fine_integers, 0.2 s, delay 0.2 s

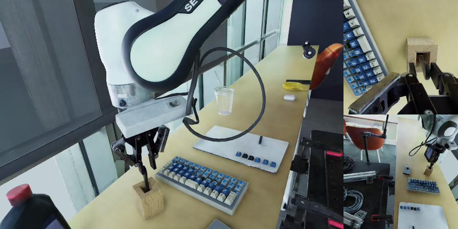R 657 276 137, -2 -1 -100, 39 92 -2, 28. Camera 352 557 450, 56 -72 -41, -81 -57 -9
65665,27569,13733,-6222,-30643,277,2795

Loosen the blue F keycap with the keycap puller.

66437,28010,11208,-6526,-30757,-61,2791
